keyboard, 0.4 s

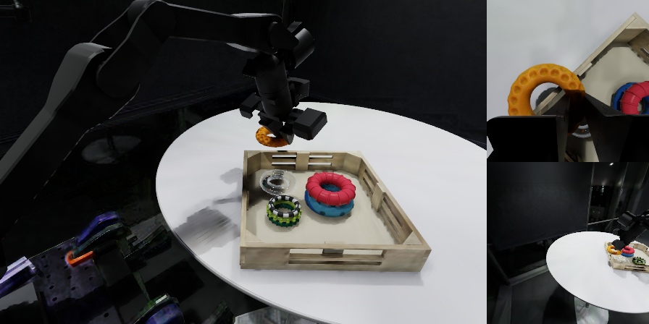R 94 267 539, 28 92 28, 71 0 -71, 13. Camera 367, 0 52 85, 100 1 0

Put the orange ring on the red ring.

> d69 r13 s124 k1 e17 j1 x4
